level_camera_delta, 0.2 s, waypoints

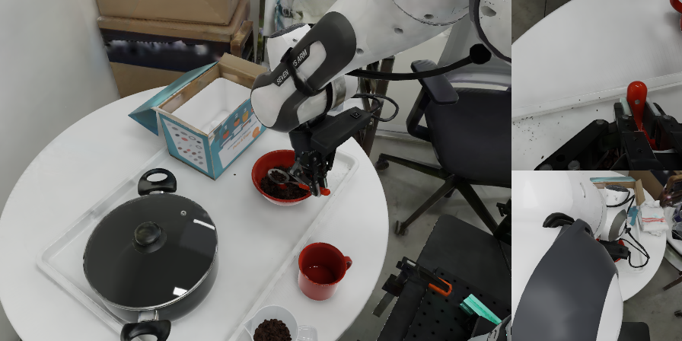R 136 660 542, 25 93 -28, -74 -1 -68, 17. Camera 749, 0 74 67, 100 0 0

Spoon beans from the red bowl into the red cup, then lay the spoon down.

R505464492501499500484
